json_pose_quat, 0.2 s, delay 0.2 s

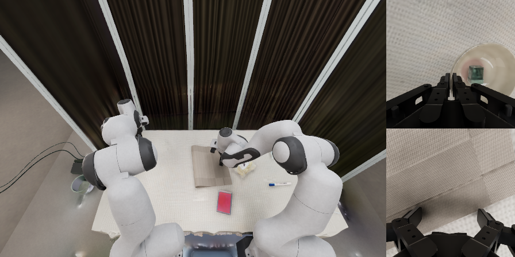R 528 -114 14, 7 -9 -99, 93 -36 10, 85. L 580 432 146, -13 -6 -99, -91 -39 15, 4. Camera -63 73 1067, 64 2 -77, -1 -100 -3
{"right": {"position": [0.528, -0.114, 0.014], "rotation": [0.055, 0.824, 0.564, 0.004], "gripper": 0.085}, "left": {"position": [0.580, 0.432, 0.146], "rotation": [0.063, 0.834, -0.548, -0.038], "gripper": 0.004}}

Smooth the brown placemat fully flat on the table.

{"right": {"position": [0.519, -0.061, 0.015], "rotation": [0.055, 0.824, 0.564, -0.004]}, "left": {"position": [0.580, 0.432, 0.147], "rotation": [0.063, 0.833, -0.548, -0.038], "gripper": 0.000}}
